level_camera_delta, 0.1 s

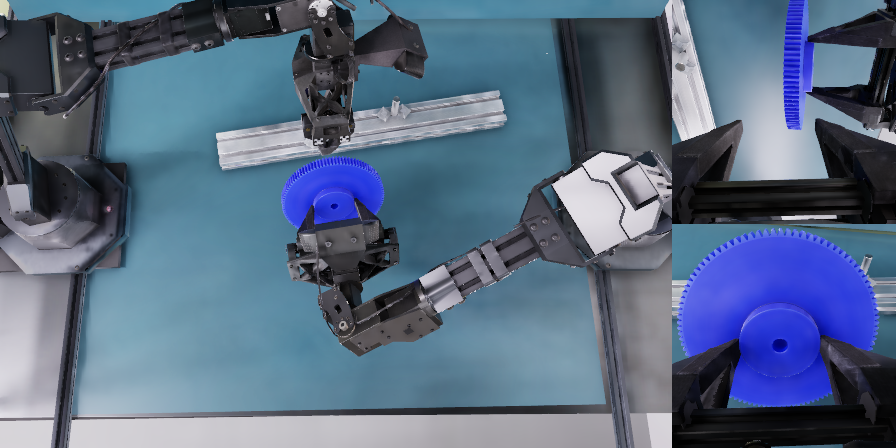R 1 819 265, -12 42 90, 99 -5 15, 60. L -12 713 339, 2 96 -27, 14 -27 -95, 54. Camera 954, 0 96 28, 100 0 0

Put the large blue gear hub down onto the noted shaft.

R496493508511501503460 L503501490497500499501
